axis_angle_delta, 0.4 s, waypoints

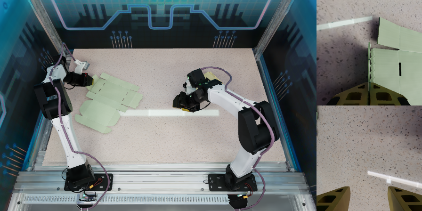R 324 -89 83, 12 48 -87, -1 -87 -49, 39. L 515 371 22, 35 -56 -75, -34 -82 45, 1. Camera -167 7 946, 50 0 -86, 0 -100 0

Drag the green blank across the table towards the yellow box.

right position: 0.0 0.0 0.0; rotation: -0.10 0.06 0.99 0.1; gripper: 4.0
left position: -5.8 -5.2 1.8; rotation: 0.11 -0.11 0.99 9.1; gripper: 0.0
